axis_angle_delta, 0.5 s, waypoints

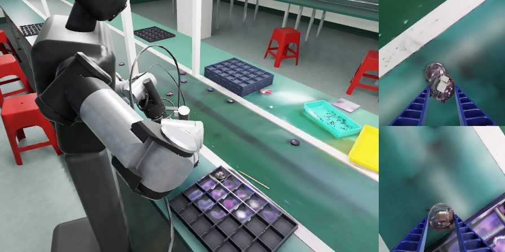R 262 -139 63, 8 40 -91, 98 -19 0, 41. L 268 59 58, 39 -11 -91, -27 -96 1, 41. Camera 82 -803 788, 24 76 -60, 95 -30 0

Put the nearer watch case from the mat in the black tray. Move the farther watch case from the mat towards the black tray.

right position: 1.6 -5.6 -0.4; rotation: -0.24 -0.57 -0.79 0.5; gripper: 2.9
left position: 0.8 -5.1 -0.5; rotation: 0.14 -0.02 -0.99 2.4; gripper: 2.9
